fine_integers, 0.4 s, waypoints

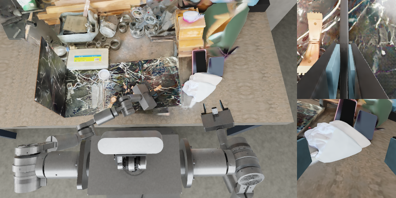R 312 -409 137, 93 1 -37, 13 -95 29, 82. L 409 -89 32, 31 -60 -74, -88 -47 0, 8. Camera -8 -44 1207, 32 0 -95, -2 -100 0
31173,-40885,13674,24361,4025,16524,8200,40880,-8873,3211,22449,-13487,8725,826

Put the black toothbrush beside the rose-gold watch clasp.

31173,-40888,13674,24360,4025,16524,8200,41742,-9649,3113,22485,-13515,8789,193
